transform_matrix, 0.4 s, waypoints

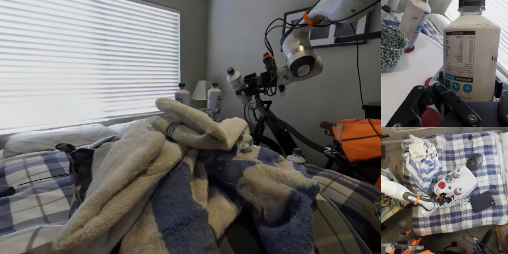R 535 -569 423, 95 -2 -31, 15 -84 52, 66. Camera 439 432 479, 30 -92 -24, -95 -31 1
matrix: 0.275 0.151 0.950 0.535 0.544 -0.839 -0.024 -0.569 0.793 0.524 -0.312 0.423; gripper: 0.066

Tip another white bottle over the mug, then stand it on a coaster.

matrix: -0.083 0.044 0.996 0.541 0.001 -0.999 0.044 -0.593 0.997 0.005 0.083 0.360; gripper: 0.026
